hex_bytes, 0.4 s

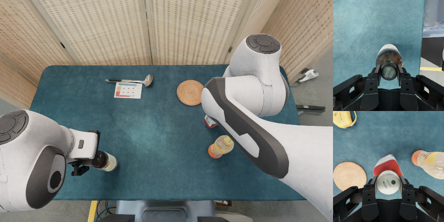R 204 616 283, 1 100 2, 0 2 -100, 37. L -260 618 93, 5 100 -1, 0 -1 -100, 28. Camera 852, -1 92 39, 100 1 0

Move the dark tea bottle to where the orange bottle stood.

2BD86D80880280080BFEA7D581C98B80280A7F9FFF
